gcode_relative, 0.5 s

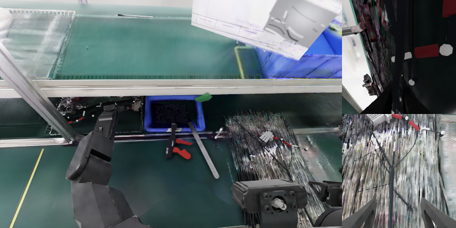R 169 -475 185, 64 -3 -77, -4 -100 1, 59. L 672 429 83, 80 30 -52, -53 -7 -85, 12. Camera 69 159 814, 59 -9 -80, -8 -100 6

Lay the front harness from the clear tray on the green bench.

T1 G91 G1 X0.0 Y0.0 Z0.0 A0.0 B0.0 C0.0 S60.0
T2 G91 G1 X-1.4 Y-2.2 Z40.3 A0.0 B0.0 C-0.2 S8.2
